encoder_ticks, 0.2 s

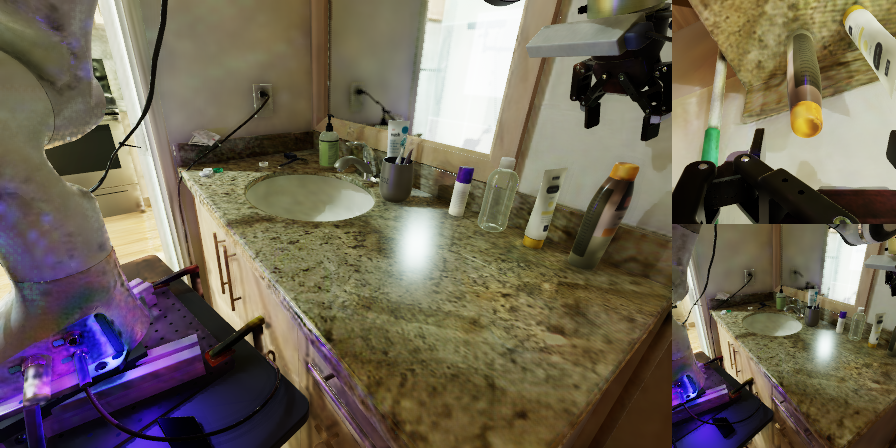R joints -45 31 10 -79 -5 131 0, 641 -482 242, 29 -21 -93, 59 81 1, 87. Camera -17 -506 327, 66 61 -45, 68 -73 2
1540,2405,2160,1154,1985,3541,2053,87

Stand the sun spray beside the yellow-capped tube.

1540,2411,2160,1161,1985,3542,2054,88
